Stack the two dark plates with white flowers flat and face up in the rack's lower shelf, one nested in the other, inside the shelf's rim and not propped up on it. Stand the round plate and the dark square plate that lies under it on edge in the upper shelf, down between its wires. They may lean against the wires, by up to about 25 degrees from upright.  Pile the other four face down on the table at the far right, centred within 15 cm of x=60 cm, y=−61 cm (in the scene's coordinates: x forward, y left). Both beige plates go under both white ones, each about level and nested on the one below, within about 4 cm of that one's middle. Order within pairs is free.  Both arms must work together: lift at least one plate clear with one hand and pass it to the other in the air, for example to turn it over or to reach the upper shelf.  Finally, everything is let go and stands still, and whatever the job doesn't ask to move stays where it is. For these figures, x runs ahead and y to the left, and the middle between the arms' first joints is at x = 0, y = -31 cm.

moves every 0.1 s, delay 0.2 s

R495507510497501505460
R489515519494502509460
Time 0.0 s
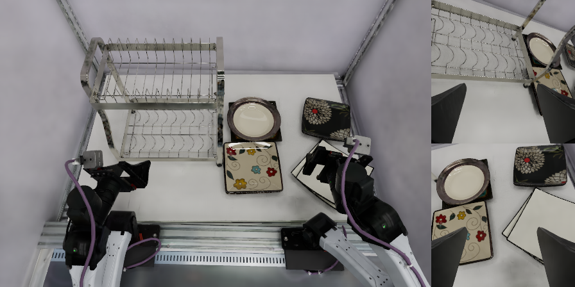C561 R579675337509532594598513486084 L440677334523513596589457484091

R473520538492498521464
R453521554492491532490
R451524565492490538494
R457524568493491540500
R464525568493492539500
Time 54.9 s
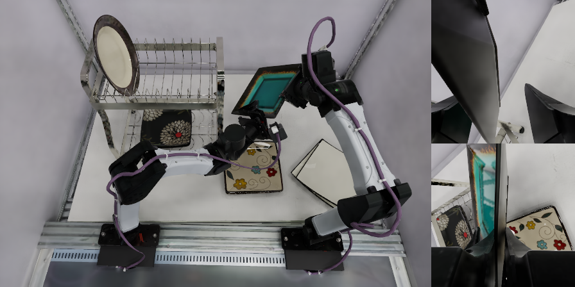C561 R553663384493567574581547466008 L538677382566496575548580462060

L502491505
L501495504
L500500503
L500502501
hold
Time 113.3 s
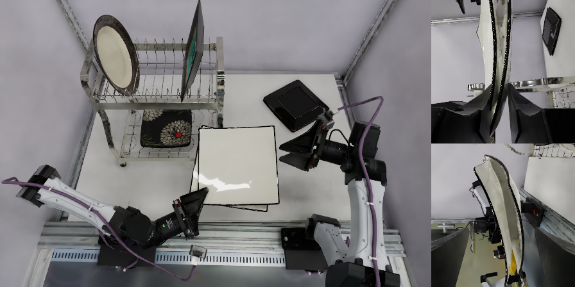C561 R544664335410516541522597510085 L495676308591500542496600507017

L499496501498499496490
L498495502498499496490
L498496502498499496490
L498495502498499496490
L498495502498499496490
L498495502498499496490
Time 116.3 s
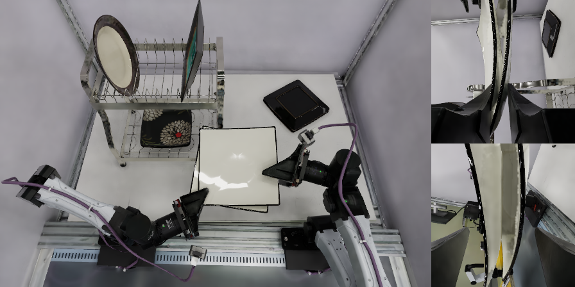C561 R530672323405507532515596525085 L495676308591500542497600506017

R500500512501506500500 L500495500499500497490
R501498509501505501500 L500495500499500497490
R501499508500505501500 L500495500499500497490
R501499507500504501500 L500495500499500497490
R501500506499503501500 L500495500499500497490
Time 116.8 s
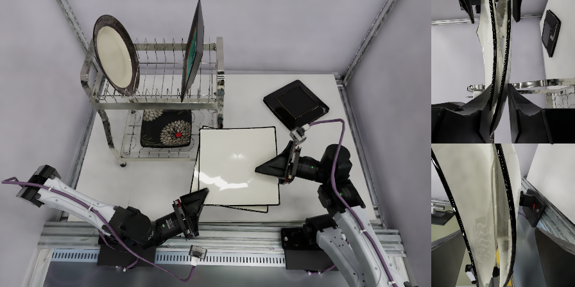C561 R528673325406508532516595525085 L495676308591500542497600506017

R501501504 L500495500499500497490
R500502502 L500495500499500496490
R500503501 L499495500499500496490
R500504501 L499494500499500496490
R500504500 L499495500498500496490
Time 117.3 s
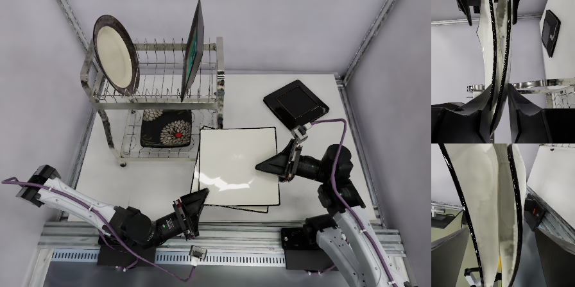C561 R528672326406507534516595525085 L495676308591500542497600507017

R500504500 L499495500498500496490
R500503500 L499495500498500496490
R500502500 L499495500498500496490
L499495500498500496490
L499495500498500496490
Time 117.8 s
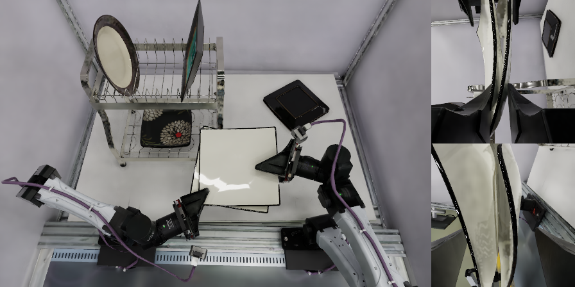C561 R528673327406507534516596524085 L495676308591500542496600507017

L499495500498500496490
L499495501498500496490
L499494501498500496490
L499493501498500496490
L499493501498500496490
L499493501498500496490
R500501499500500499460 L499493501498500496490
R500501499500500499460 L499493500498500496490
R500501500500500500460 L500494500498500496490
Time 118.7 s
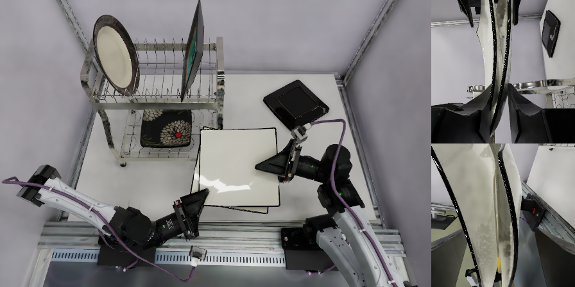C561 R528673327406507534516596524074 L495676308591500542497600507017

R500500500500500500460 L500494500498500497490
R500500500501500500460 L500494501499500497490
R500499500500500500473 L501495499499501497482
R500495499501500501482 L502497498500502498479
R500495499501500501482 L502497498500502498479
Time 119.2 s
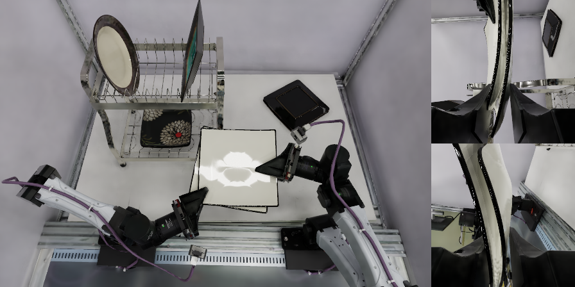C561 R529674327407508535517596523019 L495675308590499543499600506022

R500495499501500501482 L502497498500502498479
R500496499 L502497498
R500496499 L502497498
R500496499 L502497498
R500496499 L501497498
R500496499 L501497498
R500496500 L501497498
R499497500 L501498498
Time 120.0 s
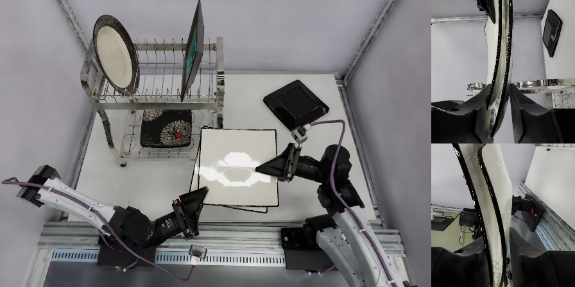C561 R529674327407508535517596523019 L495675309590499543499600506022

R499497500 L501498498
R500497500 L501498498
R500497500 L501498498
R500497500 L501498498
R500497500 L501498498
R500498500 L501498498
R500498500 L501498498
R499498500 L501498498
R500498500 L501498499
R500498500 L501498499
R500498500 L501498499
R500498500 L501498498499500499540
R500498500 L501498498499500499540
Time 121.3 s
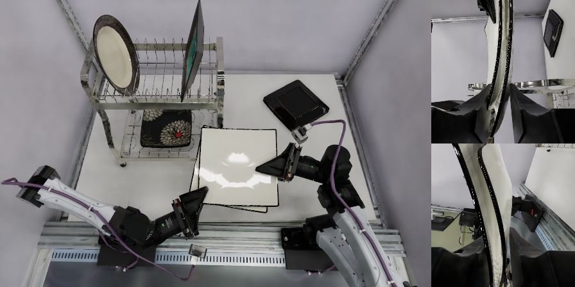C561 R529674327407508536517596524019 L495675309591498542499600506022

L500500499499500500540
R500496500505500499490 L498514505500496507512
R500495500507499499490 L498517506501495509508
R500495500507499499490 L498518507501494510500
R500494500507500499490 L498518507501494510500
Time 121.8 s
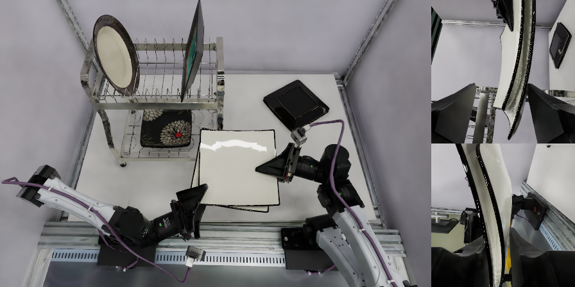C561 R529675327407510535517597517019 L496670306592490537509600504070

R500494500507499500490 L497516507501494509500
R500494500505500500490 L497514506501495507500
R500494500504500501490 L483511503501490506500
R499493499503499501490 L469508499500485505500
R500493499 L463506485498488502500
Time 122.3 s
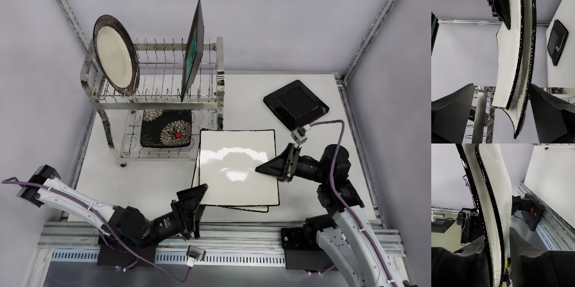C561 R529675327407510536518596521019 L495671307591493540505600504070

R499494499 L461505478497491501500
R502505495498498493490 L475504474497495500500
R505517491494497485490 L489506470499499500500
R509520488492496477490 L511495472502500500500
R513523485489496472490 L527480470503502498500
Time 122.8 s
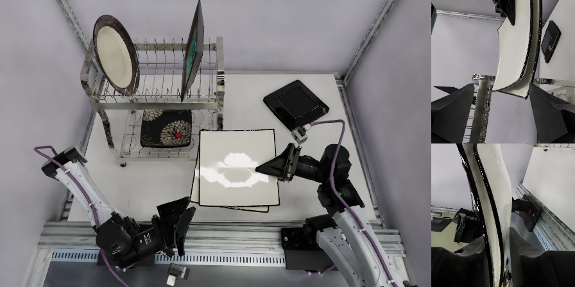C561 R529675327407513535522594524019 L485668294591493541511599494070

R517523484490495468490 L535457483501502493500
R521522481490493467490 L540442493500502488500
R524518479492490467490 L539444503500502487500
R525515477493488468490 L540450504503502489500
R526512478493488470490 L537460503504502492500
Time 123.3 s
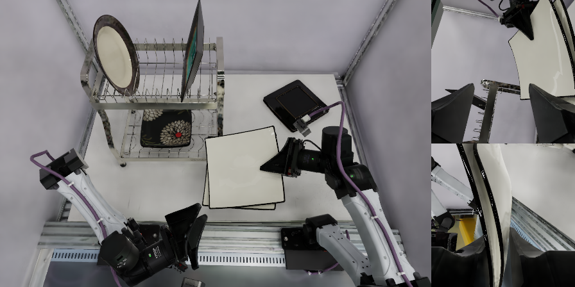C561 R535677330419547536556580522019 L495652291587485547521597491070

R527507479495487471490 L533468503505501495500
R527505486495488472490 L525485498506502499500
R527504493496489472490 L518499493507503503500
R527504502497491472490 L514508490507504505500
R528504509499492472490 L512510491507504505500
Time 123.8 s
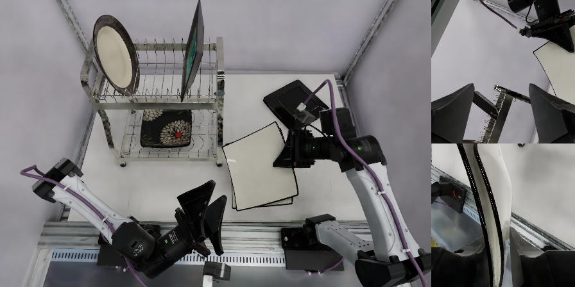C561 R546676335444575536583547531019 L503637295582476552535593489070

R528503516500493471490 L511509492507504505500
R529503521501494471490 L511509492507504505500
R529502526503494470490 L509509493506503505500
R530502529504495469490 L507510495505502505500
R531501531505495468490 L504509497503501504500
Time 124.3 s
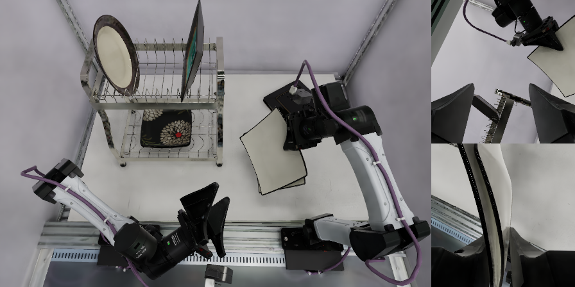C561 R554674351469585542592515537019 L505637293584475548533594492070

R532500534507496467490 L502507500
R533498539509496466490 L500506501
R534496543511497465490 L499504501
R534494548512497464490 L499502501
R536492551514498462490 L498500501
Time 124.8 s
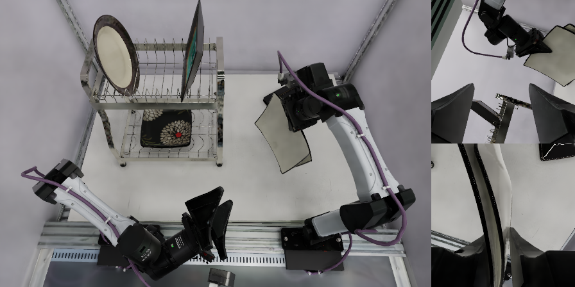C561 R560674366491586550590486540019 L507639292585477547529595494070

R537491553515499461490 L498499501
R538487554516500459490 L498499501
R539484555516502458490 L498499501
R540481557517503456490 L498499501
R541480559518505455490 L498499501
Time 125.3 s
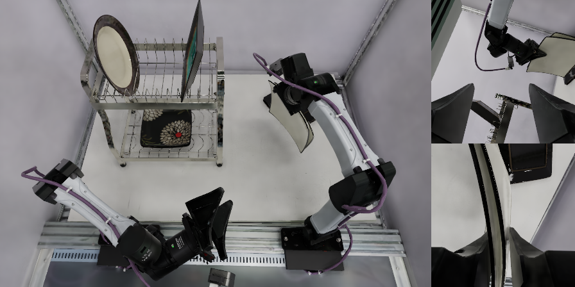C561 R565678390515576563578452539018 L507639292585477547529596494070

R541478560519506454490 L498499501
R541480560518509453490 L499499501
R542484559517511452490 L499499501
R542494555514514454490 L499499501
R541499550512515456490
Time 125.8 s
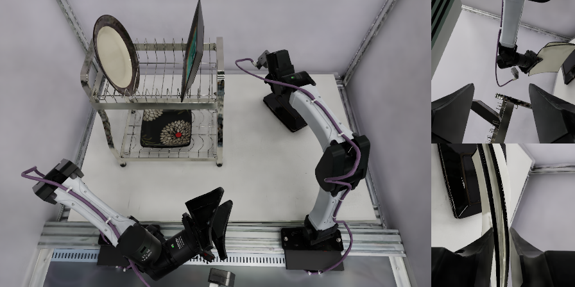C561 R567683414532558575560426532018 L506639292585477547529595494070

R540503536508516461490
R540502524505516466490
R537482506505516472490
R533462494505515477490
R531458486504515481490
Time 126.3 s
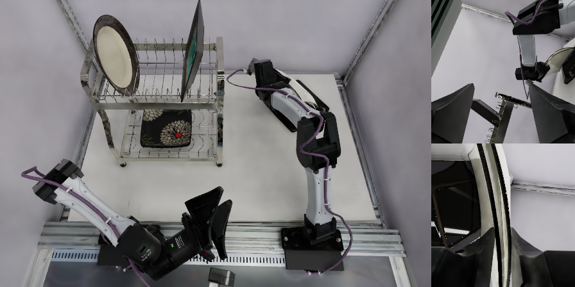C561 R570702435545543578538411527018 L506639293585477548530595494070

R529459483503515482490
R528459483503515482490
R528459483503515483490
R527460483503515483490
R526462483503514485490
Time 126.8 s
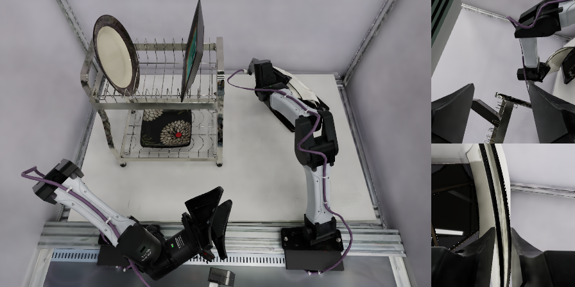C561 R572700435548541578535410526018 L506639293585477548530595494070

R523467484503513487490
R520472484503512489490
R517475485503511492490
R514478487503509494490
R511481488503508496490
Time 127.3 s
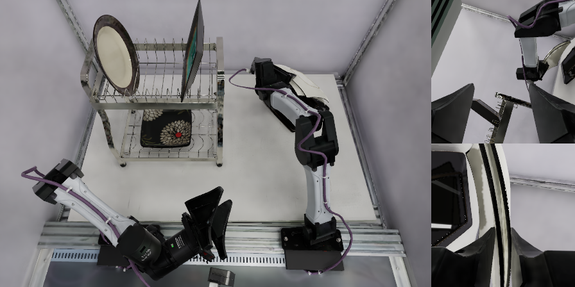C561 R575696434555536575527407524018 L506639293585477548530595494070

R508487491502506497490
R506496493500505498490
R502505497499502499490
R499510500
R498511501497499501490
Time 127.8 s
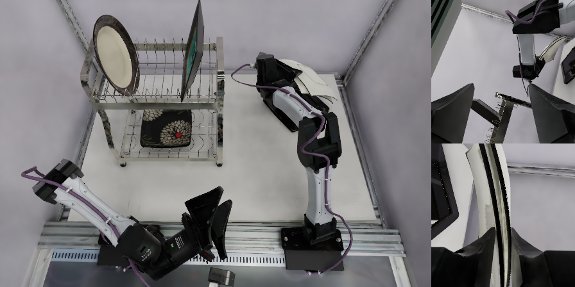C561 R578689431562530573525405517018 L506639293585477548530595494070

R498511502497499501490
R498511502497499501490
R498511501497499501490
R498511502
R498510502
R498509502
R497509503
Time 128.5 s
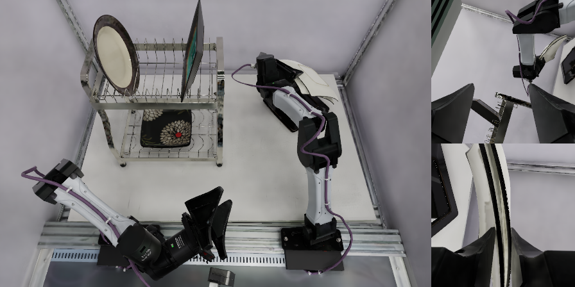C561 R579689431562530572525405518018 L506639293585477548530595494070

R497509503
R497509503
R498509502
R498508502
R498505501
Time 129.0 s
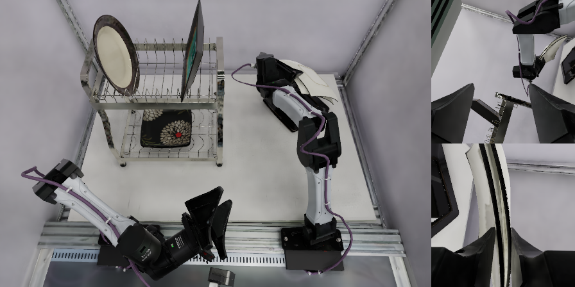C561 R578690431562531572526405518018 L506639293585477548530595494070

R499502500
hold
hold
hold
R498510496503498497490
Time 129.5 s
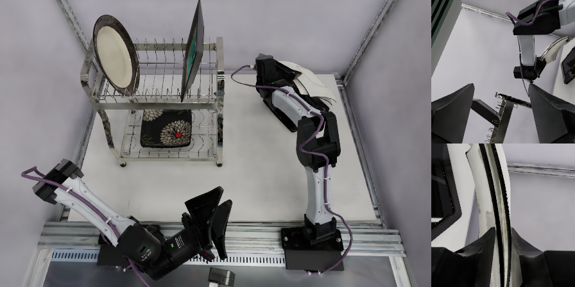C561 R578691432561532572526406520018 L506639293585477548530595494070

R496519493505496494490
R493531489508493491490
R491529486510492489490
R486516489515490490490
R483505494520490491490
R484508496516491493490
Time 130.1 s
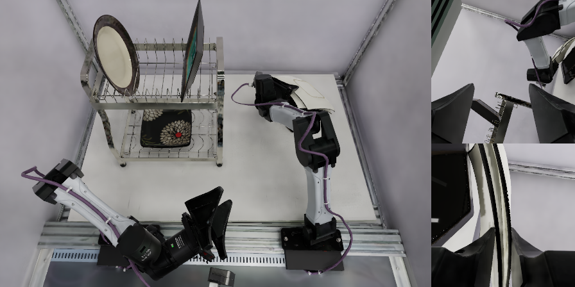C561 R578708427559526576517403520018 L506639293585477548530595494070

R487514499512493495490
R491519500508496497490
R495522500505497498490
R496526498503497498490
R496531497501496498490
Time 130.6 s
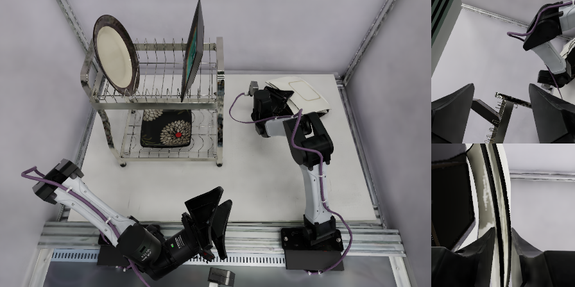C561 R575713427557512581512401506018 L506639293585477548530595494070

R495527497499496497490
R495524497497495497490
R495521496496495498490
R495520497495495498490
R494519497495494498490
